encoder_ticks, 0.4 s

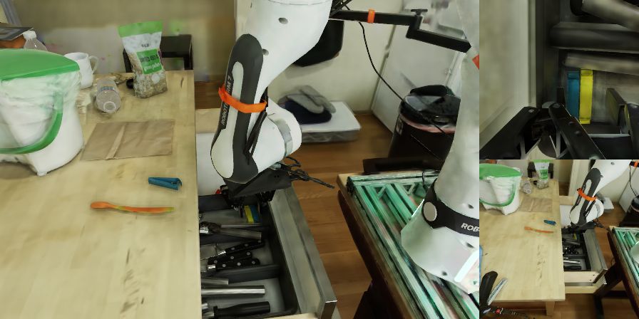R joints -13 32 -11 -144 33 170 29, 343 -221 -154, -8 1 -100, 99 9 -7, 46. Camera 422 370 459, -7 -80 -60, -100 9 0
1895,2414,1918,411,2424,3983,2375,46

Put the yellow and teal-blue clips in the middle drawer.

1843,2449,1968,426,2437,4035,2352,46
